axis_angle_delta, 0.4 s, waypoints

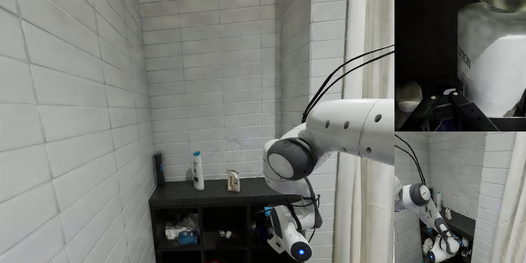R 629 -293 110, 75 -57 -33, -60 -80 0, 61. Camera 80 420 740, 89 -44 -13, -45 -89 -7

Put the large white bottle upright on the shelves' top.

position: -9.8 5.6 1.2; rotation: 0.23 -0.01 -0.97 1.7; gripper: 2.0
